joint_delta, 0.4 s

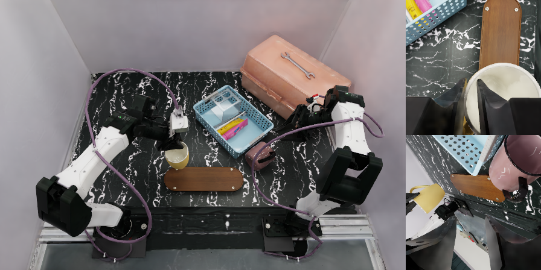R joints -18 90 78 -75 -44 14, 275 -263 201, 25 65 -72, -40 -61 -69, 35. L joints -24 76 67 -47 45 49, 235 88 200, 6 -81 -58, -100 -6 -2, 13. Camera -170 15 943, 51 0 -86, 0 -100 0

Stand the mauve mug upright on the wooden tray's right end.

R437505417453461464501 L517480369557536538487
